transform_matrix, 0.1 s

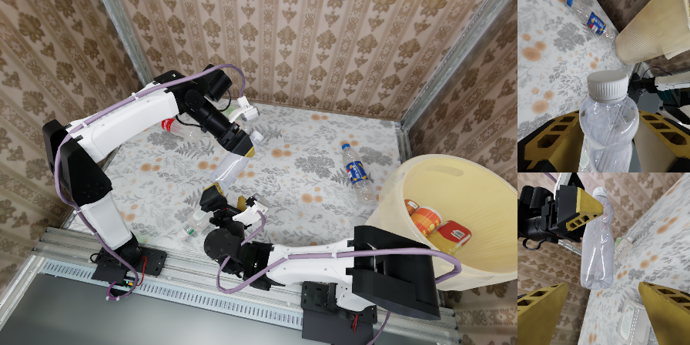R 173 29 202, 94 32 -10, 12 -58 -80, 93. L 292 5 240, -10 -72 -68, -67 -46 58, 53. Camera -92 -100 751, 53 10 -84, 19 -98 0
right matrix: 0.313 0.117 0.942 0.173 -0.746 -0.584 0.320 0.029 0.587 -0.804 -0.096 0.202; gripper: 0.093
left matrix: 0.735 -0.671 -0.098 0.292 -0.517 -0.460 -0.722 0.005 0.440 0.581 -0.685 0.240; gripper: 0.053

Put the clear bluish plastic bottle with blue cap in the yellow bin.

right matrix: 0.297 0.121 0.947 0.174 -0.748 -0.587 0.310 0.027 0.594 -0.800 -0.084 0.201; gripper: 0.094
left matrix: 0.734 -0.668 -0.123 0.297 -0.511 -0.424 -0.748 -0.008 0.447 0.612 -0.652 0.237; gripper: 0.013
